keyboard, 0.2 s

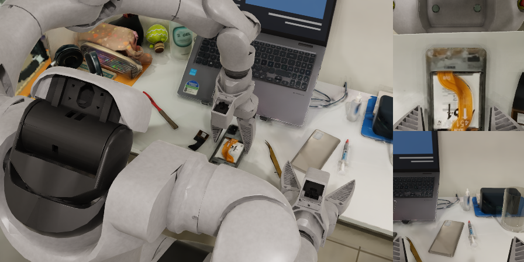R 245 825 679, 34 35 87, 93 1 -37, 119. L 91 982 918, 2 100 5, -91 -1 42, 76. Camera 1009, 0 72 70, 100 0 0

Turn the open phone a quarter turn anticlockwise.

L> f4
